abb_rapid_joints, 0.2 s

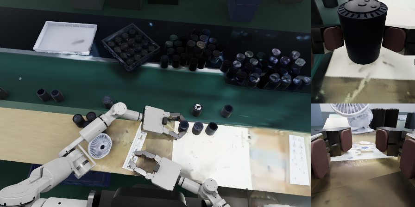R joints 94 -74 -128 -86 -65 -34 76, 329 136 31, 36 93 -5, 93 -37 -3, 42. L joints -121 -94 134 -62 -80 52 75, 542 -163 35, 2 -92 -39, -100 0 -5, 38. Camera 19 -8 1278, 48 3 -88, 8 -100 1
T_ROB_R: MoveAbsJ [93.9,-74.3,-127.7,-86.0,-65.3,-33.7,76.4], vmax, fine, tool0;
T_ROB_R: g_MoveTo 42.4;
T_ROB_L: MoveAbsJ [-120.9,-94.2,133.5,-61.7,-79.8,52.3,75.4], vmax, fine, tool0;
T_ROB_L: g_MoveTo 37.7;

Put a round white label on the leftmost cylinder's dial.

T_ROB_R: MoveAbsJ [94.2,-73.5,-127.8,-87.5,-66.1,-33.5,78.6], vmax, fine, tool0;
T_ROB_R: g_MoveTo 41.8;
T_ROB_L: MoveAbsJ [-120.3,-93.8,134.0,-62.7,-79.3,51.8,74.4], vmax, fine, tool0;
T_ROB_L: g_MoveTo 25.8;
